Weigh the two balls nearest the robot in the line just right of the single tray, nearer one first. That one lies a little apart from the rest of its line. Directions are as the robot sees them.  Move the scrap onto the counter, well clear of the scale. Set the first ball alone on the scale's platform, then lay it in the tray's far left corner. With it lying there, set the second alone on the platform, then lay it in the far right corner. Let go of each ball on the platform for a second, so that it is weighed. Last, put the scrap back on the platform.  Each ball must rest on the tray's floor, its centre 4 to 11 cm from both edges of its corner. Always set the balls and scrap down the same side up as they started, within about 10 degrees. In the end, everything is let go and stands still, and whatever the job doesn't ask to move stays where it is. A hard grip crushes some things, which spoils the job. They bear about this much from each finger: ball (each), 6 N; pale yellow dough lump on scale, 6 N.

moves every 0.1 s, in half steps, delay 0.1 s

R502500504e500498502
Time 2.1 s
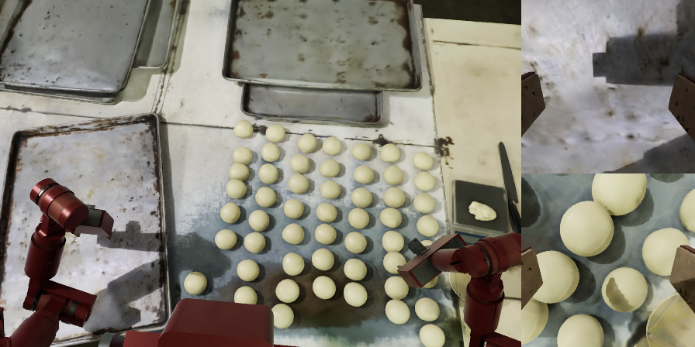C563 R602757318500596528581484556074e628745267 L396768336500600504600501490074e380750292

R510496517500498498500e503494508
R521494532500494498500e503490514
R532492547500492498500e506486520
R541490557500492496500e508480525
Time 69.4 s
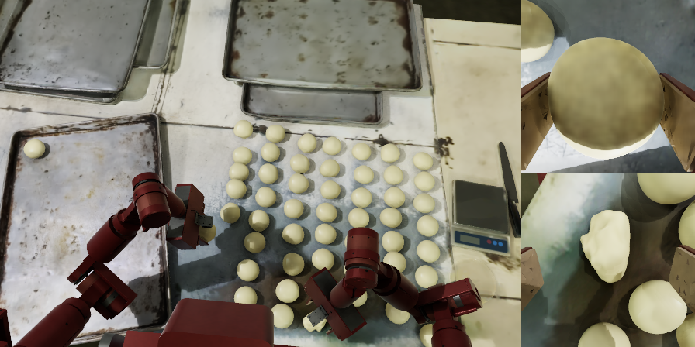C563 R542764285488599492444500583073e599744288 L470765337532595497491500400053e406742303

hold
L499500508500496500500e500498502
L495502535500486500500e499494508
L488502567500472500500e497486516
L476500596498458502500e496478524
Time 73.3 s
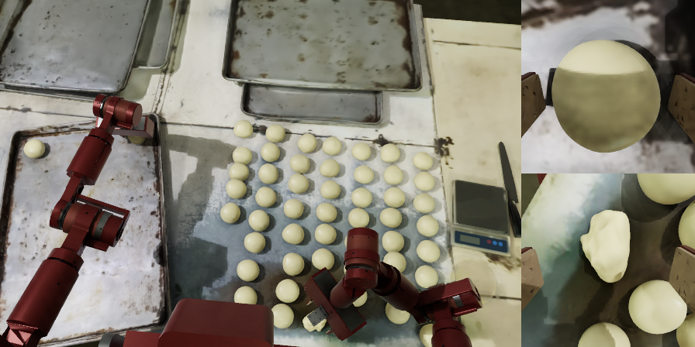C563 R542764285488599492444500583073e599744288 L410779422502595532600500493074e403711327

hold
L500482500
L500464500
L500450500
L500440500
L499438490
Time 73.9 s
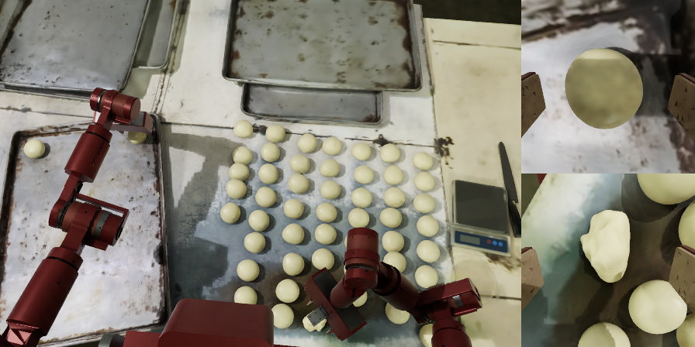C563 R542764285488599492444500583073e599744288 L411770422502595532600500492074e402711327

L498436480
L499466488
L500496498
hold
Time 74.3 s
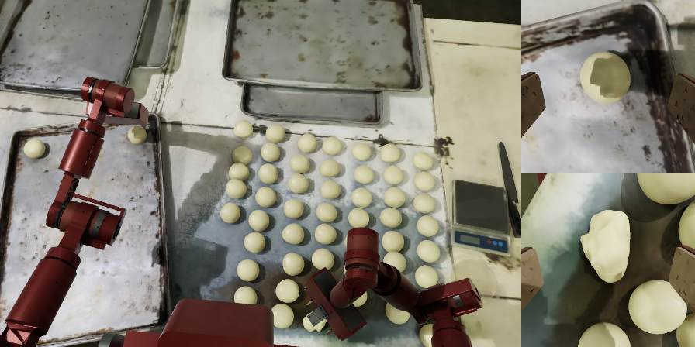C563 R542764285488599492444500583073e600744287 L410761420502595532600500492074e401711327

hold
hold
R498516498e507506491
R498544496e524516476
R498550496e526516472
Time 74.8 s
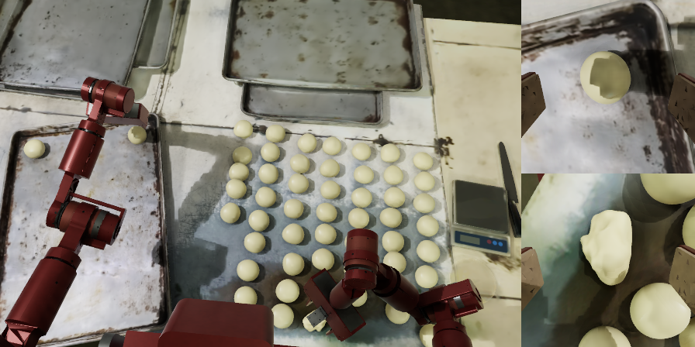C563 R542769285488599492444500583073e601745286 L410761420502595532600500492074e401711327

R500524498e513508487
R500504500
hold
hold
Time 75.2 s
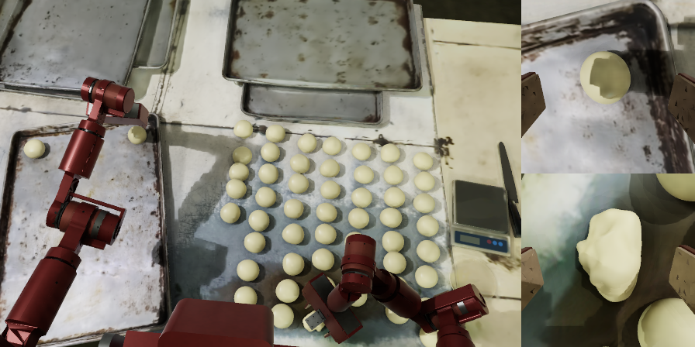C563 R542772284489599492444500583073e604747283 L410761420502595532600500492074e401711327

hold
R500512500500502500495
R500524502500502500495
R498528502500500500494
R498528500500500500494
R500524500
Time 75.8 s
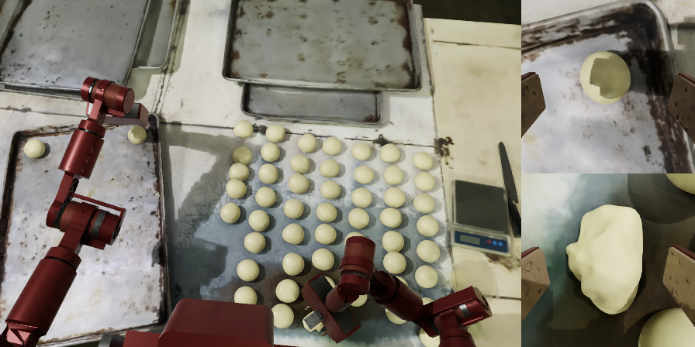C563 R542777285488599492445500583064e606748281 L410761420502595532600500492074e401711327

R500516500
R500512500
R500506500500500500495
R500502500500500500495
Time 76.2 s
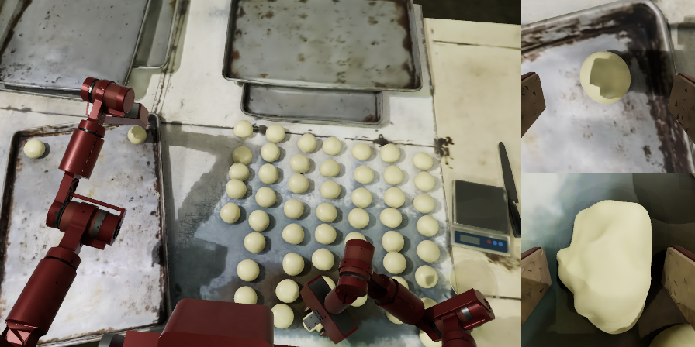C563 R542780285488599492445500583061e607749279 L410761420502595532600500492074e401711327

R500500502500500500494
R500500500500500500494
R500500500500500500494
R500500500500500500494
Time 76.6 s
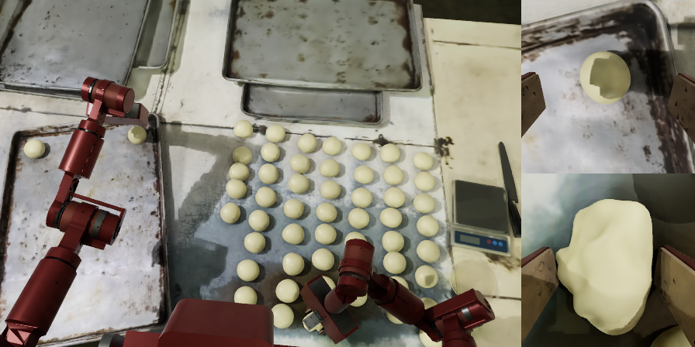C563 R542780285488599492445500583052e607749279 L410761420502595532600500492074e401711327

R500500500500500500494
R500500500500500500494
R500500500500500500494
R500500500500500500494
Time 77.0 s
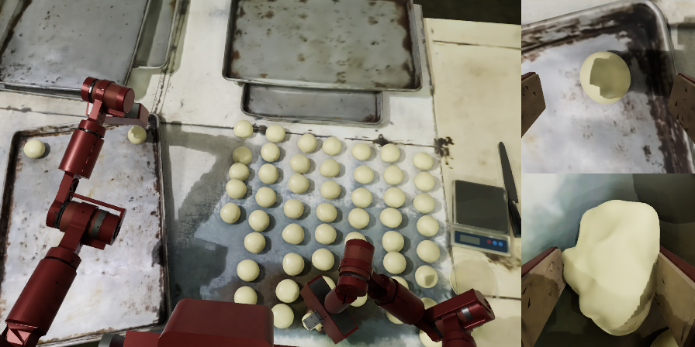C563 R542780285488599492445500583045e607749279 L410761420502595532600500492074e401711327

R500500500500500500494
R500500500500500500495
R500500500500500500495
R500482500500500500507
R500464500
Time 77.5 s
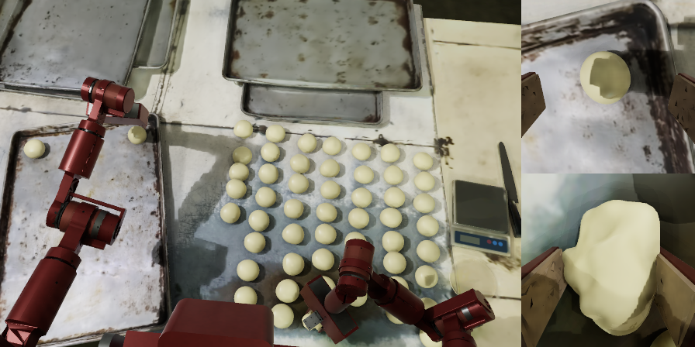C563 R542779284489599492445501583045e606748281 L410761420502595532600500492074e401711327

R498432500
R498404500
R498442500
R500488502
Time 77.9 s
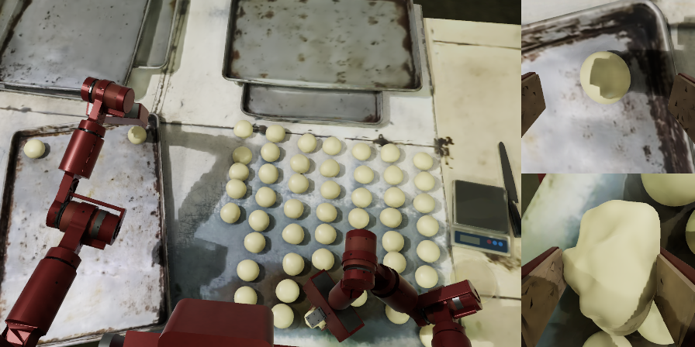C563 R542764285488599492445500583045e600745287 L410761420502595532600500492074e401711327

hold
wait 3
R501500508500504500500e502498502
R503500532500520500500e510494503
R510498565498540500500e521490506
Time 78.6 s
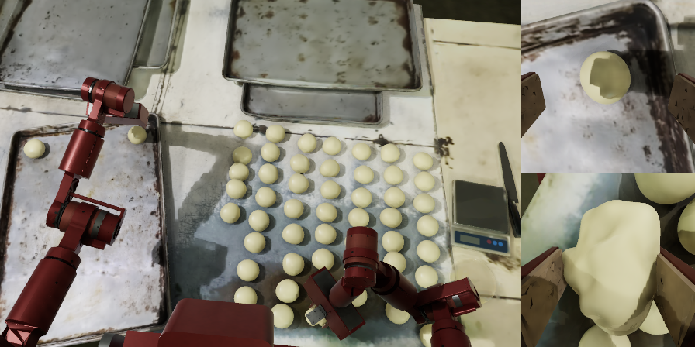C563 R542765287488599492450501587045e601743288 L410761420502595532600500492074e401711327

R522498596498556500500e531484509
R541498625500572500500e541480510
R563496647500584500500e549474510
R592494661500594502500e553470509
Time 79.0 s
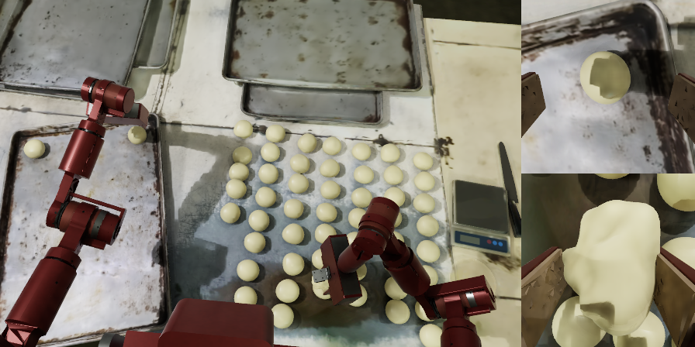C563 R551764313485599498502502600045e608739289 L410761420502595532600500492074e401711327

R625492668500600502500e559468507
R659492663500604500500e559464507
R688492648502606498500e560462503
R709492622502606498500e560460499
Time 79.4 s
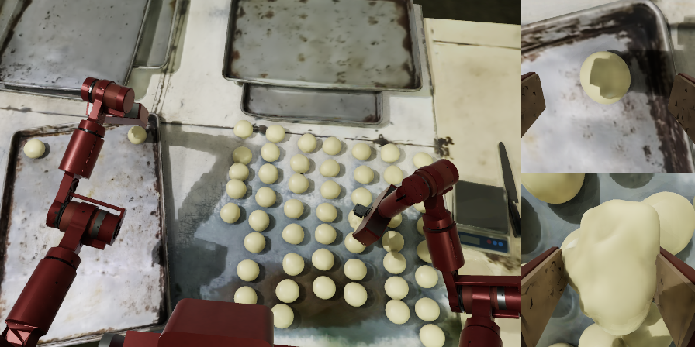C563 R584763349489599510573502568045e621732291 L410761420502595532600500492074e401711327

R723492591502602500500e560462495
R722494561502596500500e555462491
R712498532500586498500e549464492
R691500507498576498500e543466490
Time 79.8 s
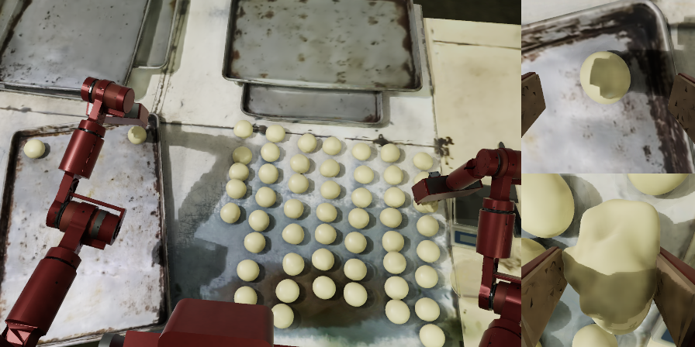C563 R631763364499599515600501501045e632724289 L410761420502595532600500492074e401711327

R662504488498566500500e539472489
R627504481500552500500e531478487
R593504480498536500500e521484492
R551502488498520500500e512490497
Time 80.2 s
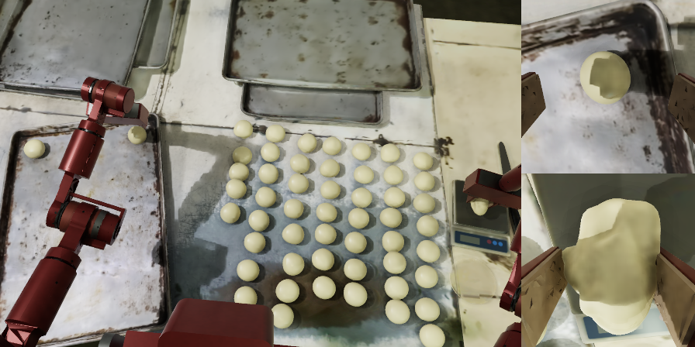C563 R660764360505599512592500461045e639719288 L410761420502595532600500492074e401711327

R516500497500508500500e504498498
hold
hold
hold
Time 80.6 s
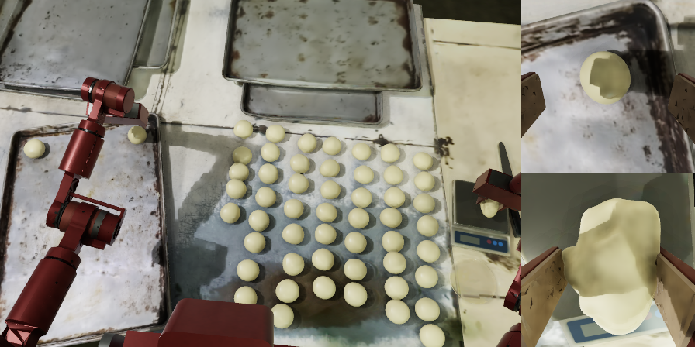C563 R662763360506599512591500458045e640718287 L410761420502595532600500492074e401711327

hold
R500512500
R500524500
R500528500
R500528500
R500520498
